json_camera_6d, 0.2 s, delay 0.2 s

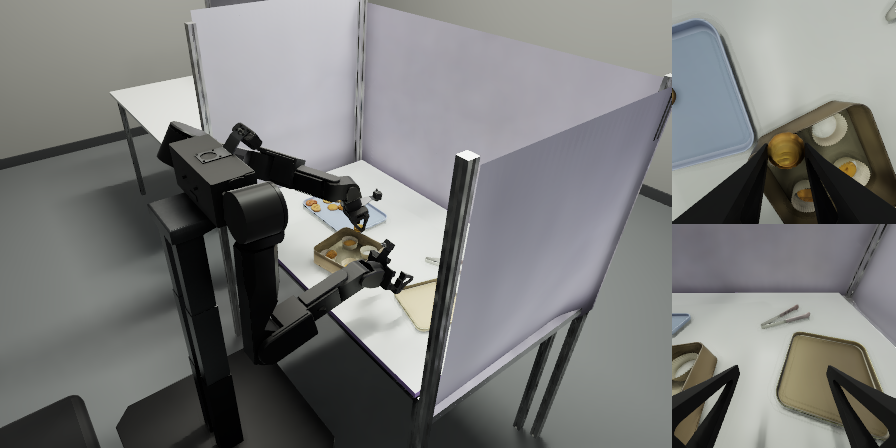R 191 139 1513, 76 -2 65, 59 46 -67, 99. L 83 6 1740, 25 74 62, 37 52 -77, 40. Camera 1075, 0 -83 -56
{"right": {"position": [0.191, 0.139, 1.513], "rotation": [0.288, -0.888, -0.359, 0.588, 0.460, -0.666], "gripper": 0.099}, "left": {"position": [0.083, 0.006, 1.740], "rotation": [0.894, -0.422, 0.150, 0.375, 0.521, -0.767], "gripper": 0.040}}

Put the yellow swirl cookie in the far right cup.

{"right": {"position": [0.193, 0.139, 1.511], "rotation": [0.288, -0.888, -0.359, 0.588, 0.460, -0.666], "gripper": 0.099}, "left": {"position": [0.101, 0.022, 1.696], "rotation": [0.896, -0.427, 0.124, 0.356, 0.523, -0.775], "gripper": 0.038}}
